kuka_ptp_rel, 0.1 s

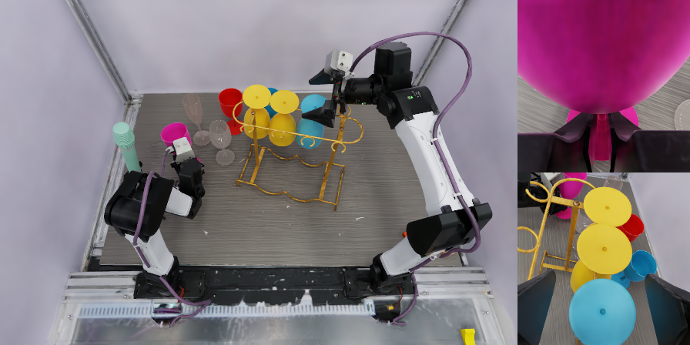R joints 12 90 104 -40 -57 -41, 361 -90 394, 28 93 -24, 93 -20 31, 87. L joints -16 101 25 59 -35 -12, 398 285 65, 91 34 -24, 36 -93 5, 9. Camera -170 25 965, 50 2 -87, -1 -100 -2

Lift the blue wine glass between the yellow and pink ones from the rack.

R: PTP_REL {A1 -0.20, A2 -0.10, A3 -0.50, A4 0.28, A5 -0.01, A6 0.75}
R: GRIP(87.0)
L: PTP_REL {A1 -0.14, A2 2.21, A3 0.52, A4 1.65, A5 -0.99, A6 0.49}
L: GRIP(0.1)
